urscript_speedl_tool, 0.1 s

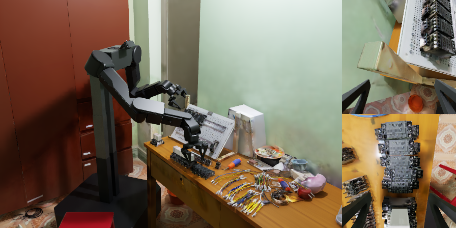R 132 814 1530, 14 97 -18, -82 1 -58, 88. L 86 669 2044, 73 62 -29, -61 39 -69, 99. Camera 874, 0 34 94, 100 0 0

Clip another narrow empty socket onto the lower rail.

speedl(in_tool([-0.005, 0.003, 0.023, 0.00, 0.00, 0.00]), a=5) # right
rq_move(31) # right
speedl(in_tool([0.000, 0.000, 0.000, 0.00, 0.00, 0.00]), a=5) # left
rq_move(3) # left
